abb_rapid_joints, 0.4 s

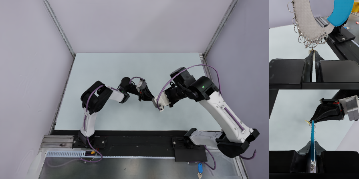R joints 39 67 86 -80 -17 -82, 180 -136 295, 18 51 -84, 76 46 45, 7. L joints -39 119 56 73 71 -12, 238 -96 159, -35 -93 5, -93 36 3, 3. Camera -184 8 967, 52 2 -86, 1 -100 -1
T_ROB_R: MoveAbsJ [38.6,67.5,86.5,-79.6,-17.5,-82.3], vmax, fine, tool0;
T_ROB_R: g_MoveTo 6.5;
T_ROB_L: MoveAbsJ [-39.0,119.5,56.0,73.1,71.5,-11.6], vmax, fine, tool0;
T_ROB_L: g_MoveTo 2.5;

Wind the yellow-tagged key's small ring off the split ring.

T_ROB_R: MoveAbsJ [37.9,67.0,85.9,-79.3,-18.1,-82.6], vmax, fine, tool0;
T_ROB_R: g_MoveTo 0.0;
T_ROB_L: MoveAbsJ [-39.5,111.1,58.7,40.1,70.9,9.1], vmax, fine, tool0;
T_ROB_L: g_MoveTo 0.0;
